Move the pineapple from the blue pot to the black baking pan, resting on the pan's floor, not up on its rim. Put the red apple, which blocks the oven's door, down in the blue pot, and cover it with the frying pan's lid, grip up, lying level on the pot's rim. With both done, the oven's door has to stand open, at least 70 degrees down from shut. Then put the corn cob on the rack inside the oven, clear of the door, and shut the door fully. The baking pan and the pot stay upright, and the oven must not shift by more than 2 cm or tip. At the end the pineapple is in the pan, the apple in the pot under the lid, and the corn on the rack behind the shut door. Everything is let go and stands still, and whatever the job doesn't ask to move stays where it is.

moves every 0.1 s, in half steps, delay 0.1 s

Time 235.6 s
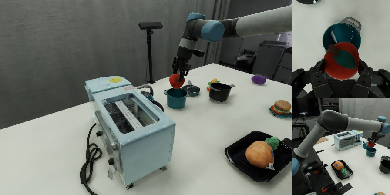C531 R538587443475597493529500404062

R500510500
R500510498
R500506498
R500506500
hold
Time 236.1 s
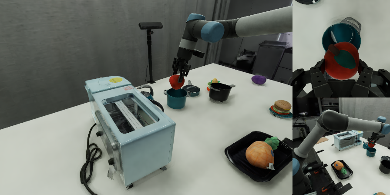C531 R538587443476597492529500404061

hold
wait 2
R502510500
R504522500
R506532500
R506526502
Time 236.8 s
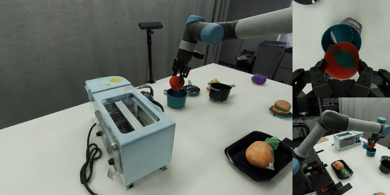C531 R539590443476597492529500404061

R506526502
R506530502
R506536500
R506528500
R504528500
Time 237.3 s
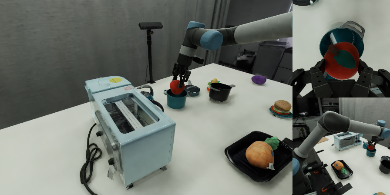C531 R539596443476597492529500404061

R504530500
R504538500
R504528500
R504530500
R502532498
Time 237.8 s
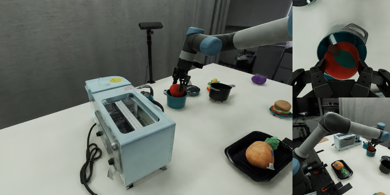C531 R540602444476597493529500404061

R502538498
R502528498
R502526498
R502526498
R502526498
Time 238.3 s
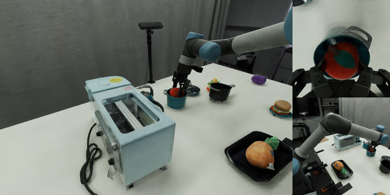C531 R540607444476597493529500404061

R502522500
R502514500500500500519
R502508500500500500519
R502502498500500500519
R502502498500500500512
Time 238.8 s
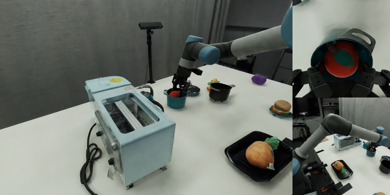C531 R540611444476597493529500404073

hold
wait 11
R500486500
R500474500
R498466502500500496500
R498474502
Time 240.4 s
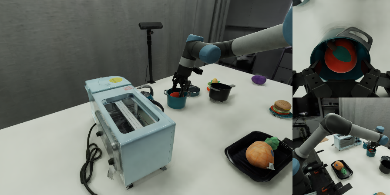C531 R540609443476597492529499404080

R496472504502500492506
R496470500504500490506
R494462502505500488505
R494472500504500492500
R492470502504498490500
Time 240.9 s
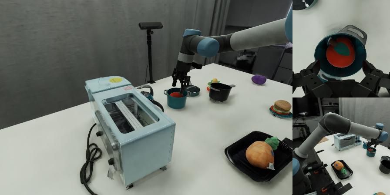C531 R541603443483598494528499404085

R492468500507498484500
R490460500507500480500
R492472500505500486500
R492472500505500486500
R492474500507498484500
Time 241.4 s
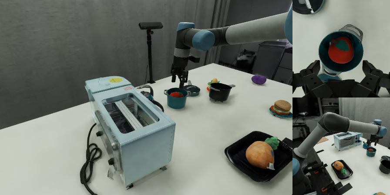C531 R540597443494600497529499404085

R492480500505500486500
R494494500
R494502498
R494504498
R494504500
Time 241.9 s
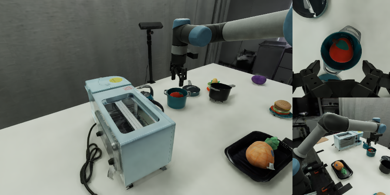C531 R539593443500600500529500404085

R496504500
hold
hold
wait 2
R511502519
R541508568
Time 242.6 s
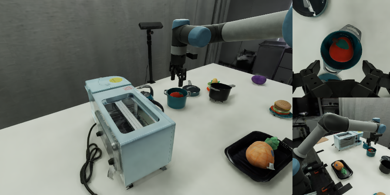C531 R539594443500600500529499404085

R587518626
R627528664
R649534663
R642532634
R606524587
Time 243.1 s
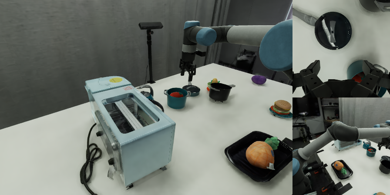C531 R561599472500600500529500404085

R554510540
R518504511
R504500502
hold
hold
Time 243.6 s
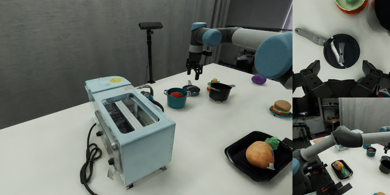C531 R571601479500600500529499404085

hold
hold
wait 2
R500512500500500500473
R500524498500500500473
R500534498500500500476
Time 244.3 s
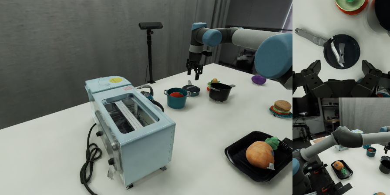C531 R571602480500600500529499404075

R500528498500500500490
R500524500500500500478
R500528498500500500478
R500534498500500500481
R500530498
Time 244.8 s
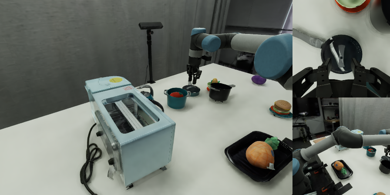C531 R571609479500600499529499404038

R500526500
R500530500
R500530498
R500524498
R500514498
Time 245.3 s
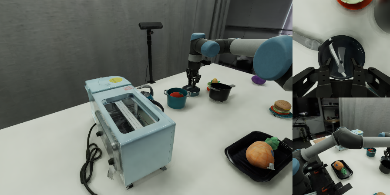C531 R571615479500600500529499404036

R500506500
hold
hold
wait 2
R500502500500500500464
R500502500500500500464
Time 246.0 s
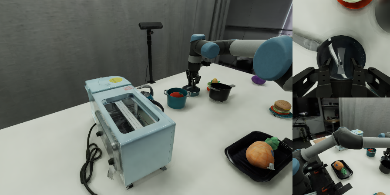C531 R571616479500600499529499404035

R500500500500500500466
R500500500500500500481
R500500500500500500485
R500500500500500500485
R500500500500500500485
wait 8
R500488500
R500476500
R500466500
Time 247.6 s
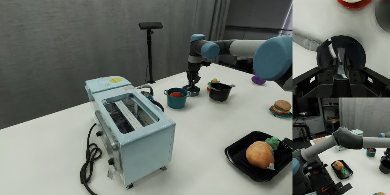C531 R571616479500600499529499404015

R498458502
R498454504
R498450504
R498462504
R498460504
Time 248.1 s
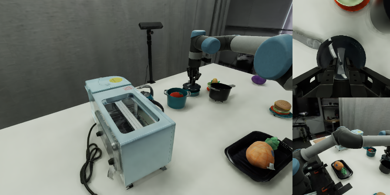C531 R571610479501600498529498404015

R498456504
R498448502
R498460502
R498460504
R498458504
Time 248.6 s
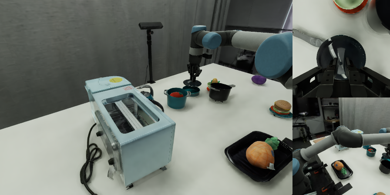C531 R571604479501600498529498404015

R498454504
R498468502
R498476504
R498484502
R498484502
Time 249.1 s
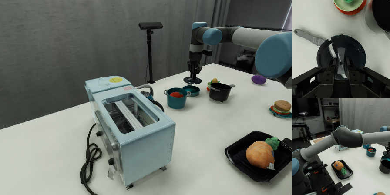C531 R571600479500600499529499404016

R500488502
R500486502
R500488502
R498492500
R500496500
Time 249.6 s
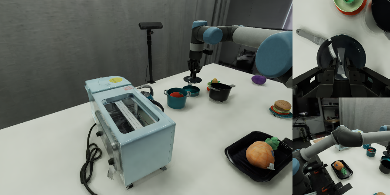C531 R571599479500600499529499404016

hold
hold
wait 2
R484498489
R444492455
R396488405
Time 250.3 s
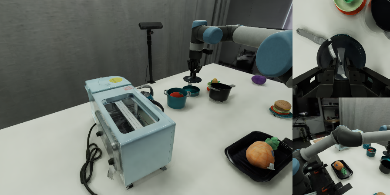C531 R570598478500600499529499404016

R366484362
R367486340
R391488347
R429494387
R466496444
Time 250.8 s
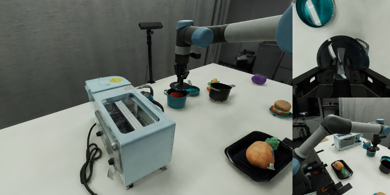C531 R544596448500600499529499404016

R491500486
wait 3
R500514500
R500526500
R500532500
R500528498
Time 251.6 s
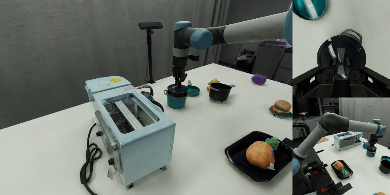C531 R541597444500600500529500404016

R500526498
R500524498
R500526498
R500520498
R500516498
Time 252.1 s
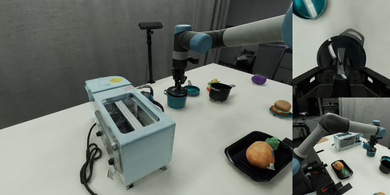C531 R541600444500600500529500404016

R500512498
R500510498
R500510498498500500523
R500508498500500500523
R500506500500500500523
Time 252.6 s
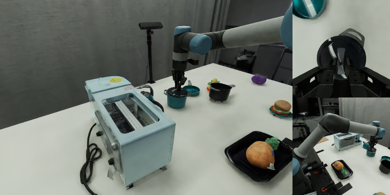C531 R541601444500600500529500404020

R500502500500500500514
R500486502500500500509
R500474500500500500507
R500464502500500500506
R500466502
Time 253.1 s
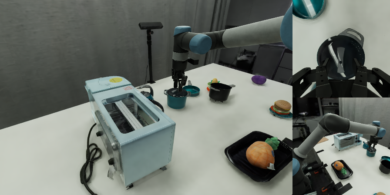C531 R542600443500600499529499404046

R500464502502500500520
R500462502502500500520
R500456502502500502518
R498460504502500502506
R500460502502500502519
